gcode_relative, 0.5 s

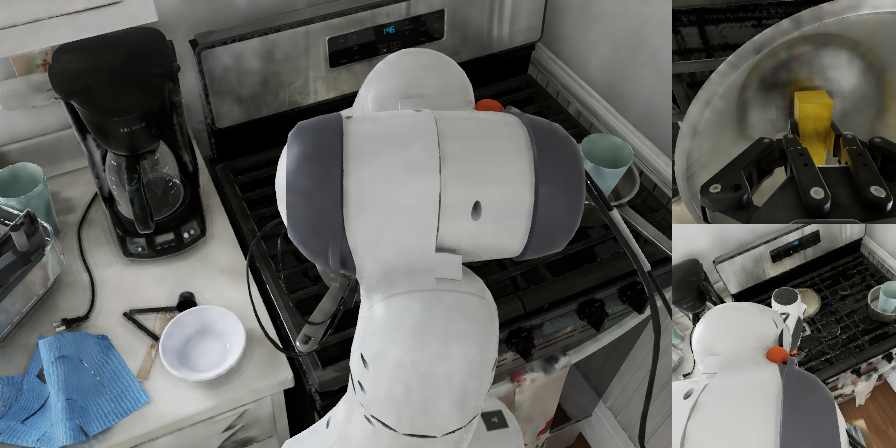R 449 -88 67, 13 8 -99, -11 99 7, 31. Camera -243 115 969, 64 -14 -76, -22 -98 -1

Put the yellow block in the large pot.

G91 G1 X0.3 Y-0.7 Z-0.4 A0.0 B0.0 C0.0 S0.2
